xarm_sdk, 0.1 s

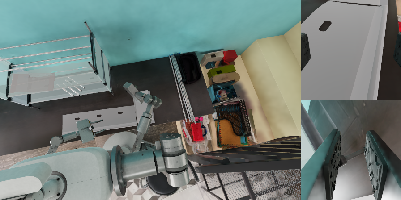R 500 -209 158, 55 46 -70, -55 -43 -72, 20. L 270 24 85, 20 -90 -39, -98 -22 0, 70. Camera 70 -319 1260, 27 -5 -96, -20 -98 0
right.set_servo_cartesian([500.3, -209.4, 158.0, -134.2, 0.8, -51.0])
right.set_gripper_position(179)
left.set_servo_cartesian([270.5, 24.2, 84.5, -180.0, -66.8, -77.4])
left.set_gripper_position(636)

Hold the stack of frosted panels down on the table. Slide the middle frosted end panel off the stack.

right.set_servo_cartesian([511.8, -271.0, 132.2, -136.5, -1.1, -51.0])
left.set_servo_cartesian([270.3, 25.9, 82.4, -180.2, -66.6, -77.2])
left.set_gripper_position(632)
